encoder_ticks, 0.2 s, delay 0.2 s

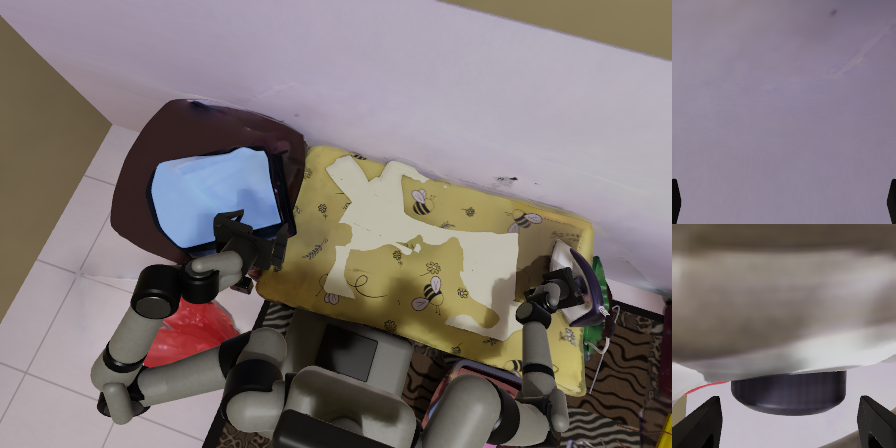R joints -7 49 -21 -77 -107 11 -50, 482 -552 74, 44 -77 -47, 85 52 -6, 58. L joints 52 70 127 -142 5 -68 -68, 275 264 465, 78 4 -62, -3 100 2, 89. Camera 119 58 1181, 27 9 -96, 33 -94 0
1971,2610,1813,1174,827,2174,1474,58,2639,2849,3491,428,2100,1271,1273,89

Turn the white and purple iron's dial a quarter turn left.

1913,2480,1836,1277,794,2193,1351,57,2639,2849,3491,428,2100,1271,1273,89
